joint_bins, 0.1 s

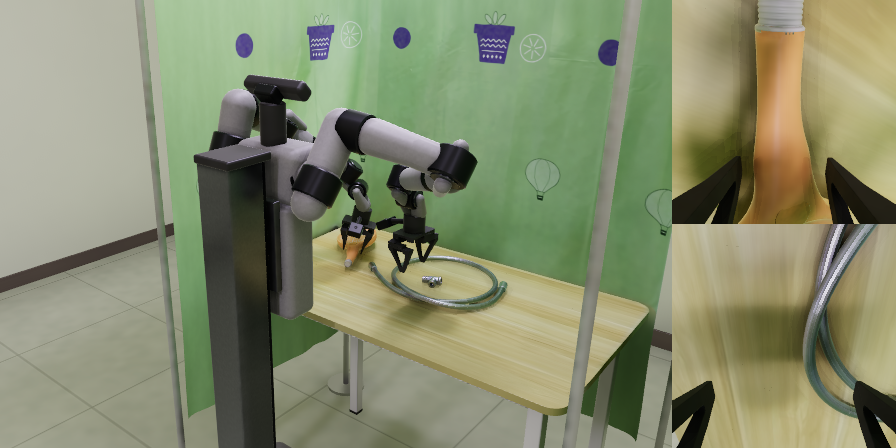R joints -54 73 -75 -142 -6 59 -58, 298 -184 127, -2 -1 -100, 100 -2 -2, 89. L joints -69 16 -91 -50 -16 -30 -63, 462 142 33, -14 17 -98, -46 86 22, 53. Camera -1067 -1057 823, 72 60 -34, 64 -77 0

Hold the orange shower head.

128 128 128 128 128 128 128 252 129 128 128 129 127 128 129 148
